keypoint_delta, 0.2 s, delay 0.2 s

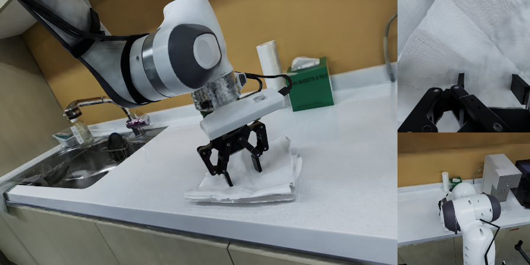R -3 284 470, 0 100 3, -97 1 -26, 61. Camera 299, -12 32 94, 94 34 0

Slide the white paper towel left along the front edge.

R421526538500502492500500492
